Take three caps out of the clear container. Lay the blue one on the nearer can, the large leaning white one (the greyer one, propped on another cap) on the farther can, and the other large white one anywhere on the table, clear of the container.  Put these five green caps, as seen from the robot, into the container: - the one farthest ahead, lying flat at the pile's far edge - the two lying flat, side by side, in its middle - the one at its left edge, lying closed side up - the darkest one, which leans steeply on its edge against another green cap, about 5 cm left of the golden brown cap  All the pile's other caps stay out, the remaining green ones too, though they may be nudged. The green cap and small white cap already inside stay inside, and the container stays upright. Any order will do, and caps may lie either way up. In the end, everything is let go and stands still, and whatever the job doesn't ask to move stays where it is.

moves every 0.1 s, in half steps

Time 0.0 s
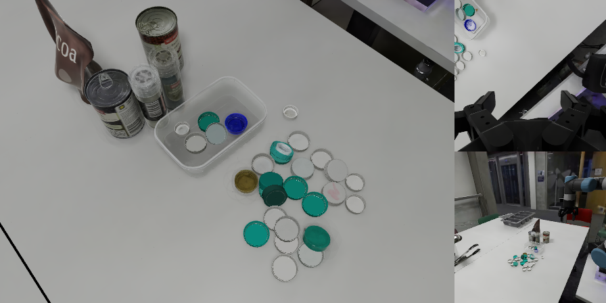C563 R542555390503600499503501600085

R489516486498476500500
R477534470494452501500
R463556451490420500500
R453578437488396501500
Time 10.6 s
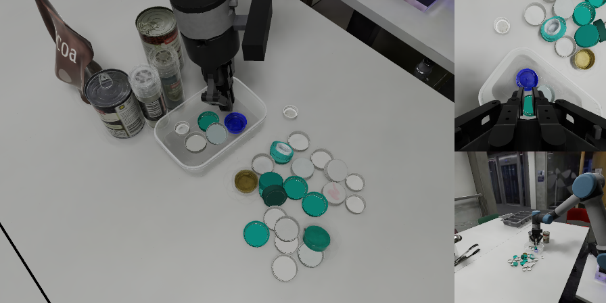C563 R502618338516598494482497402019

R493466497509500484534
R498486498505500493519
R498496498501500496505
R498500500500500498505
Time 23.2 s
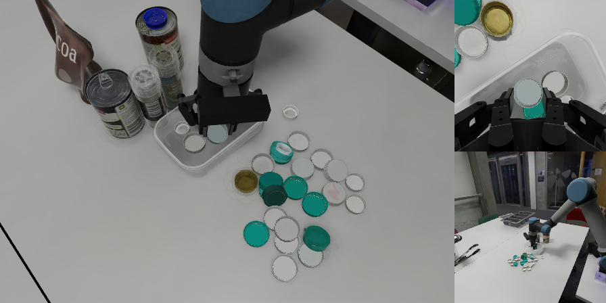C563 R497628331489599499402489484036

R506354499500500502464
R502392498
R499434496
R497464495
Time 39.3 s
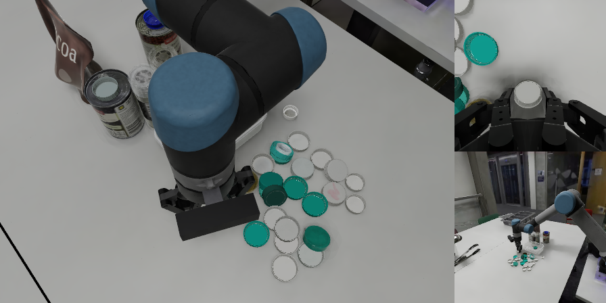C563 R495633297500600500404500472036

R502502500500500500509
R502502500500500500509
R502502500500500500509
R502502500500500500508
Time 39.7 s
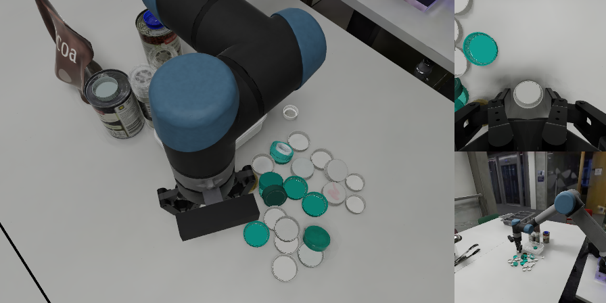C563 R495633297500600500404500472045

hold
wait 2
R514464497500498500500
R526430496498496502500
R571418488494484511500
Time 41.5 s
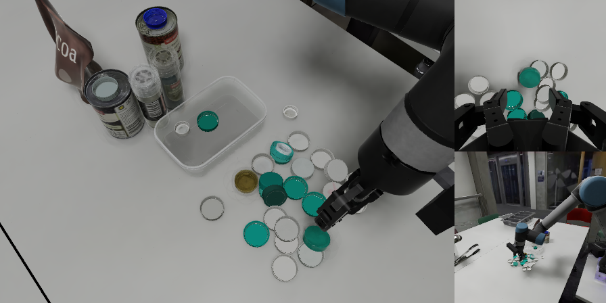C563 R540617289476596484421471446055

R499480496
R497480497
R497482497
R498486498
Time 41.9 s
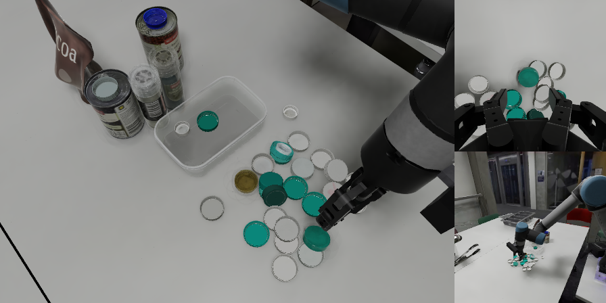C563 R540615289475595484421470446055

R498492498
hold
hold
hold
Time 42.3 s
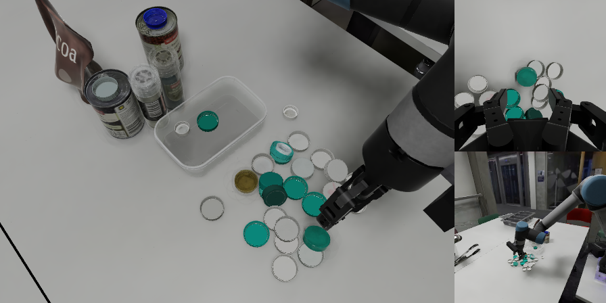C563 R540614289475595483421470446055

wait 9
R499536486
R496570474
R487596470
R481610471
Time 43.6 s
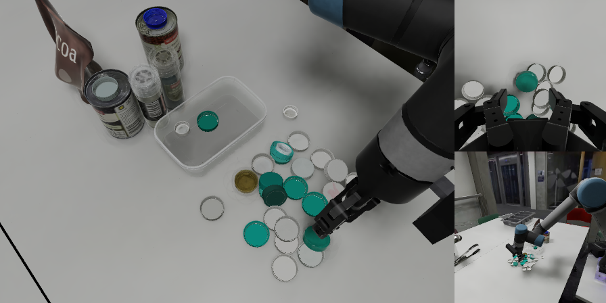C563 R539620286475595483421470446055

R481598480
R482582485
R488558490
R492538493
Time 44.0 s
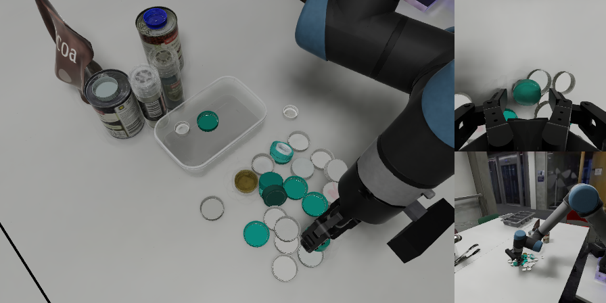C563 R537630284475595483421470446055

R495522497
R498512498
R500506500
hold
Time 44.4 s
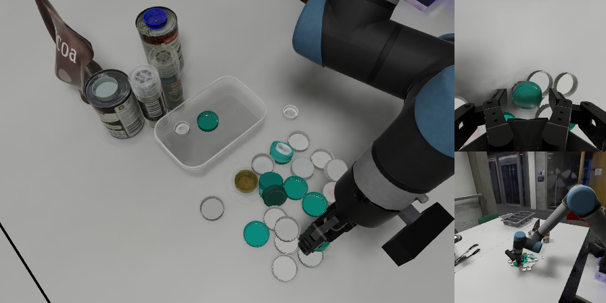C563 R537632284475595483421470446055

R500502500500500500460
R500500500500500500460
R500498500500500500460
hold
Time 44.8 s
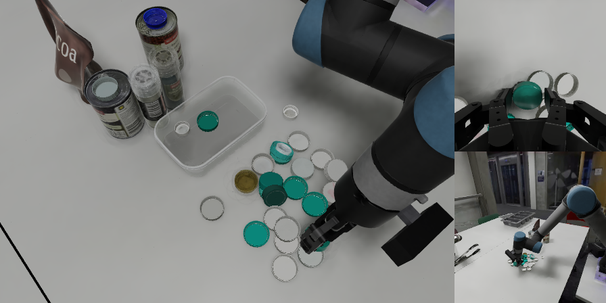C563 R537632284475595483421470446040

R512452508500500500460
R522408516500500500464
R519378514500500500464
R517360511500500500464
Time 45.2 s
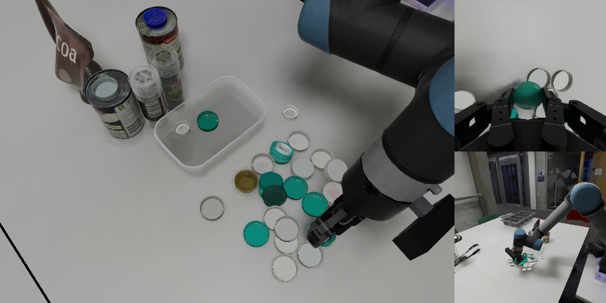C563 R538625285475595484421470446036

R510398506
R505440503
R502466500
R502482498
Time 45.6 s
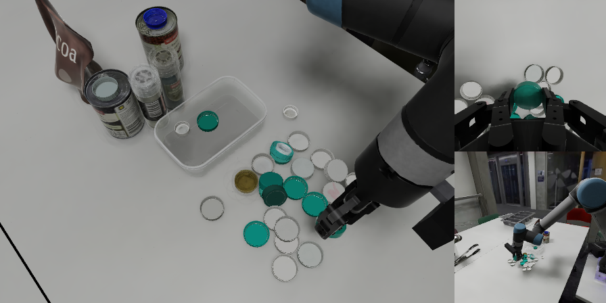C563 R539618286476596484421471446036

R500484498
R500484498
R500486498
R500486498
R500486498
R502488498
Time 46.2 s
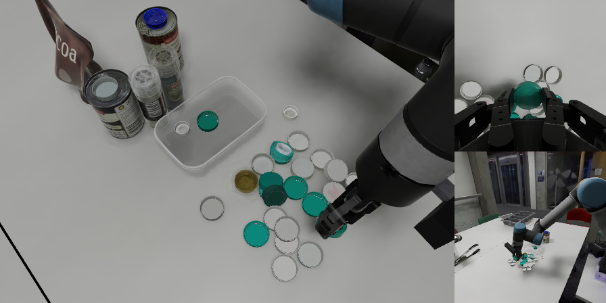C563 R539617286475596484421470446036

R502492500
R502496500
hold
hold
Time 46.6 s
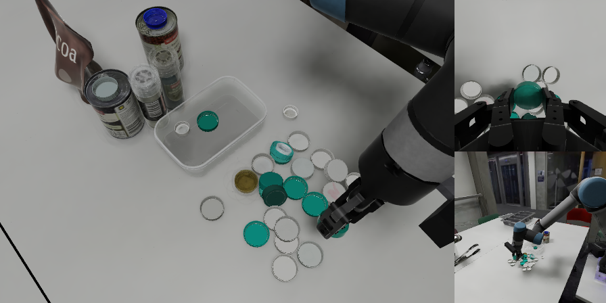C563 R539615285475595483421470446036

hold
R500504502
R500504502
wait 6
R472504539503500495490
R443506576506502489490
R407506625511504483490
R380504660513506477490
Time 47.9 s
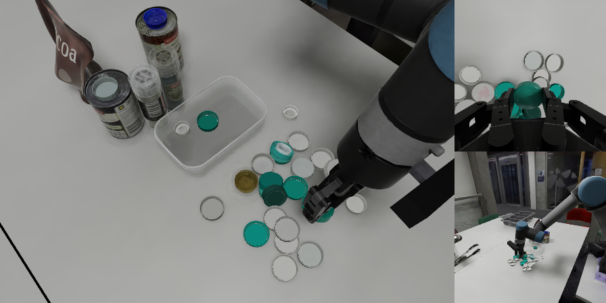C563 R533617293478597486420474446036

R366504681515506474490
R360502691515506474490
R362502690515506474490
R364502690515506474490
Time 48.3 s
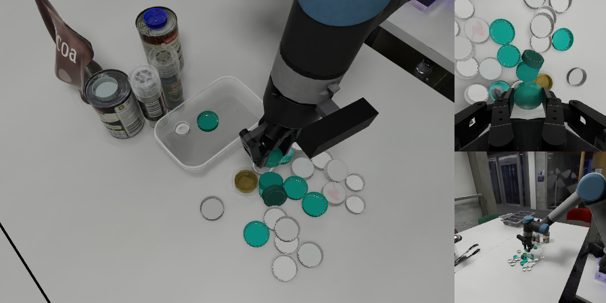C563 R516618315489599493416487447036

R380504664512506479490
R398508641510506481490
R439524587509504484490
R472538541507504486490
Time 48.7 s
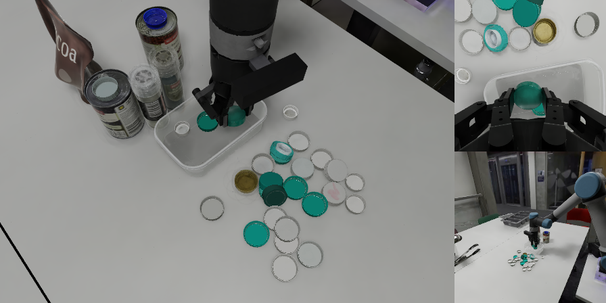C563 R504620333497600498415497448036

R492564510504502491490
R503590493503502495490
R502578491
R503558493
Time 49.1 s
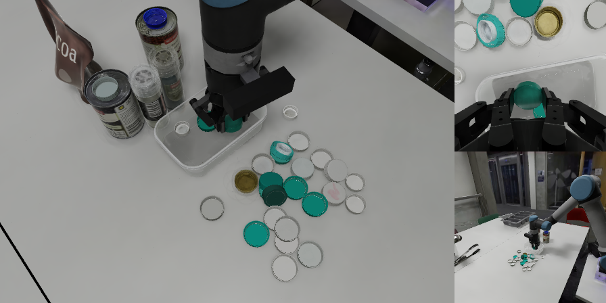C563 R504627333499600500414499449036

R502538498
R502522500
R502514500500500498514
R502508500500500498509
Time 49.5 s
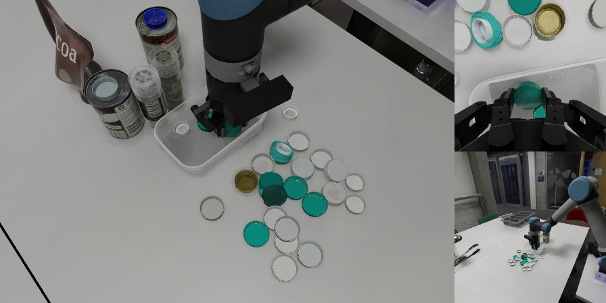C563 R504630333499600500414499449036

R502506500500500498509
R502504500500500500509
R500502500500500500508
hold
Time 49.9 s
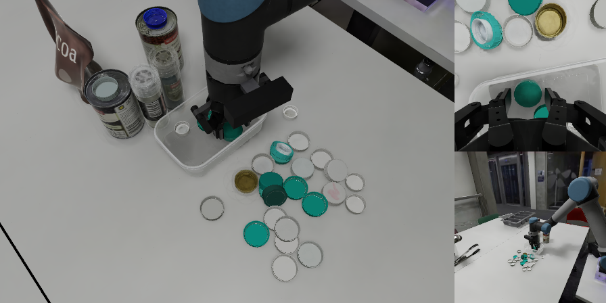C563 R504631333500600500414500449045

hold
hold
R501458496502500500500
R504418491504502499500
R512396469518510498500
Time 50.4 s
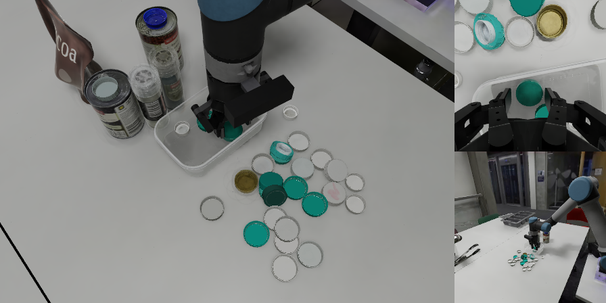C563 R505628333501600501414501449045

R517382447531518499500
R536400394539524500505
R553420349545528498505
R566444317549530499505
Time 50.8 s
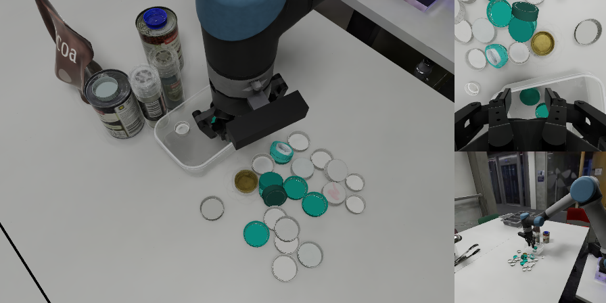C563 R508617322503599515410509458047

R575462299553532499505
R570472317549530499500
R565478338545526498500
R545484390531518499500
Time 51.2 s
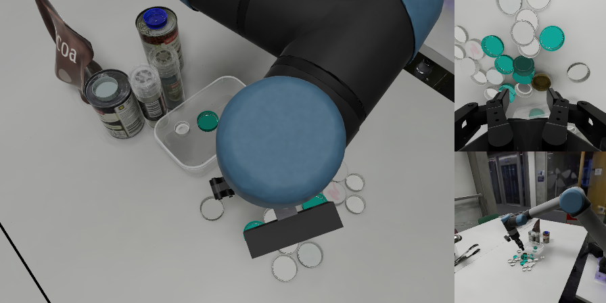C563 R516614300507594535406518472050

R529490434518510500500
R515494468508506500500
R505496487
R503496493
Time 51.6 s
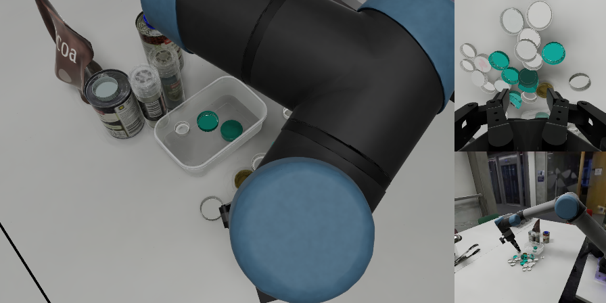C563 R519613295509591540405519477050

R501496496
R499496496
R499496496
R500496498
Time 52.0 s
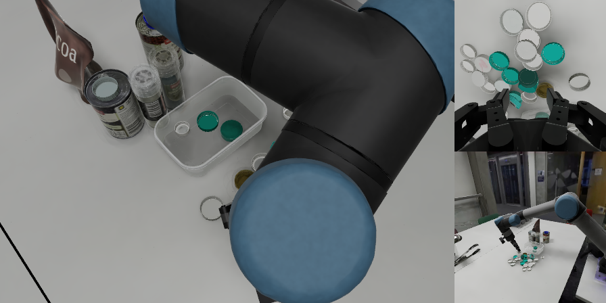C563 R519613294509591540405519477050

hold
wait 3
R505536505502500502500
R511570512
R512596526
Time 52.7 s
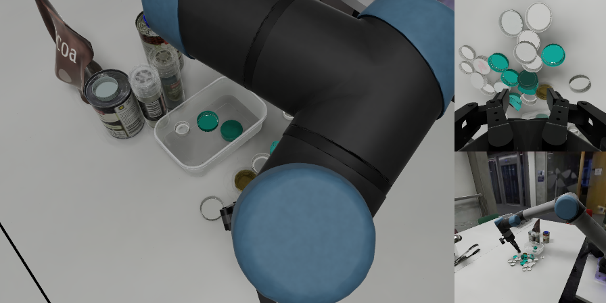C563 R519616294509591540404519477050

R513612540
R511598541
R508582537
R505558530
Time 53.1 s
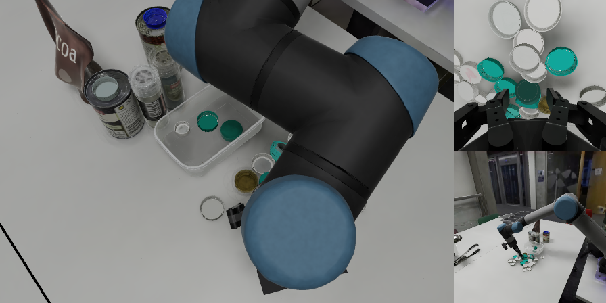C563 R521627298508591540404519477050

R503540522
R501524516
R500516510
R500510508
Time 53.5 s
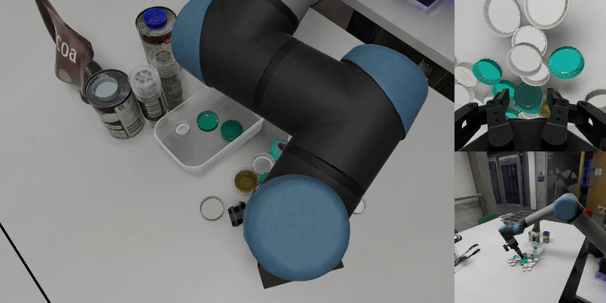C563 R521630299508591540404519477050

R499506506
R499506506502498500460
R499504504502498500460
R499502504502498500460
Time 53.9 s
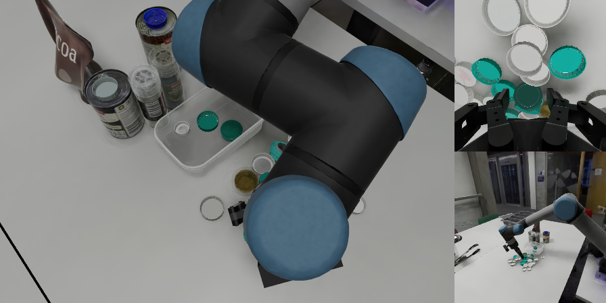C563 R521631300508591540405519477044

hold
R497456484502500500461
R494410464502500500465
R493380467500500500465
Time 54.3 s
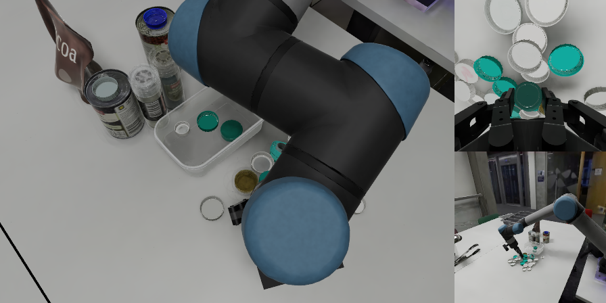C563 R521627299508591542405520477035

R495360470500500500465
R498396482
R500434490
R501460494
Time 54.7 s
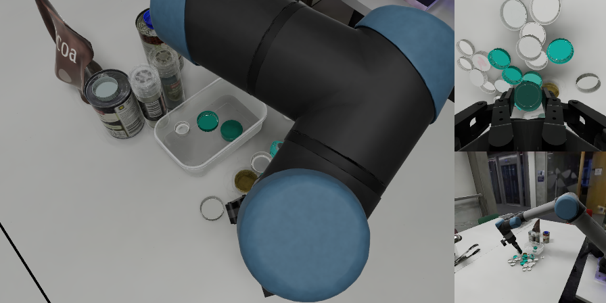C563 R520617297509590543405521477035

R501474494
R500478492
R500478492
R500478492
R500478492
R501480494
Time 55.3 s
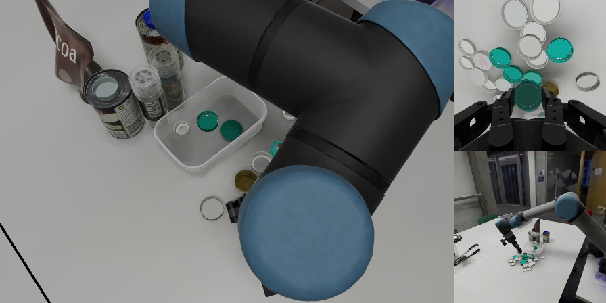C563 R520616297509590542405520477035

R501484494
R499488496
R499494496
hold
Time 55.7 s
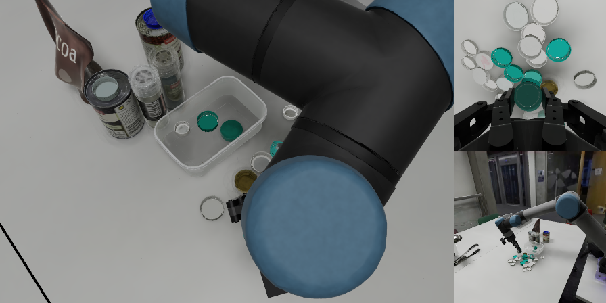C563 R520614297508591541405519477035

hold
R500504502
R500506502
R500506502
R500506502
R500506502
R500506502
R500506502
R500506502
R500504502
R500504502
R500504502
R500504502
R500504502
R500504502
hold
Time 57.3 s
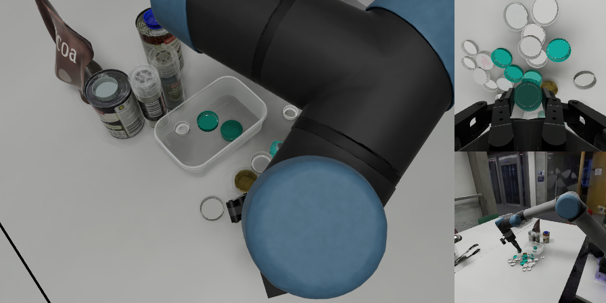C563 R520614297508591541405519477035

hold
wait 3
R470500531486494503490
R440502562472488504490
R400500602454480506490
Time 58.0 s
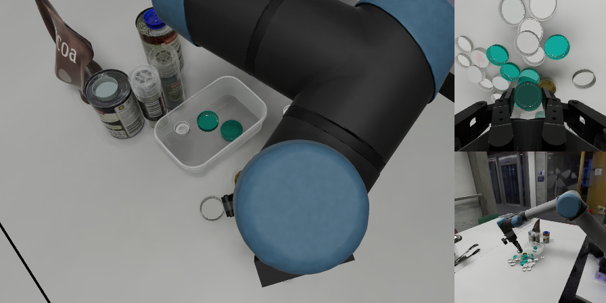C563 R517616300507592538405518474035

R371494631440474507490
R360496644434472508490
R357498648432470509490
R387524619442474509490
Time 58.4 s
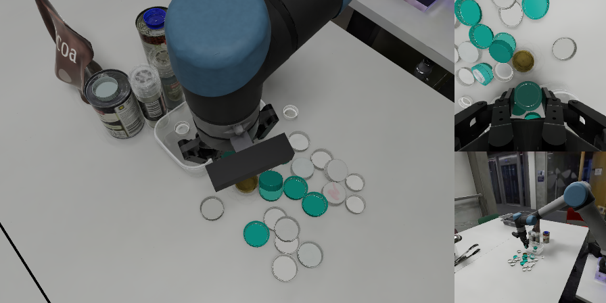C563 R501618316503599514408509461035

R415546588453480508490
R452568550471488506490
R480584521486494503490
R495568505
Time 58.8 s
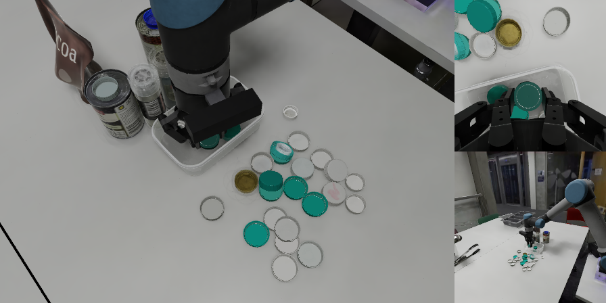C563 R494625324500600500411500454035

R502548498
R503528497
R502512498
R502504498500500500514
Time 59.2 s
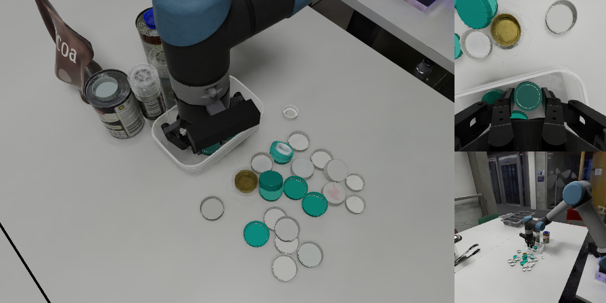C563 R494630324500600500411500454035

R502498498500500500509
R502498498500500500509
R502496498500500500509
R502496498500500500508
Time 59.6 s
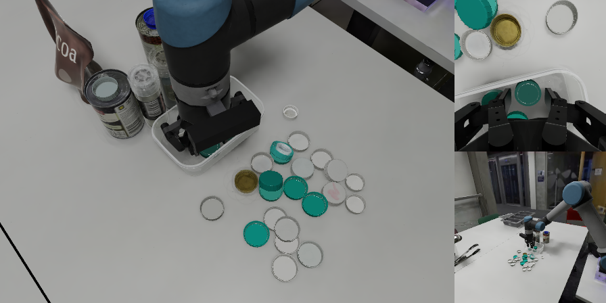C563 R494630324500600500411500454045

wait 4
R498496498
R498496498
R498496498
R498496498
hold
hold
R498454498
R499410496498502502500
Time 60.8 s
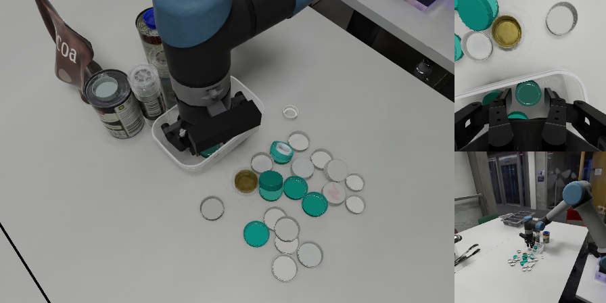C563 R494629324500600500411500454044

R503398487498516502500
R510400479498532502500
R519428463498564502500
R526454451500594500500
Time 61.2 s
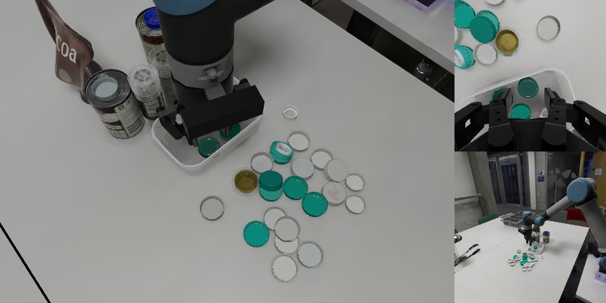C563 R495618321500600500406500466044

R544472423500612500507
R559482397500620500507
R563490388500622500507
R565500387500622500507
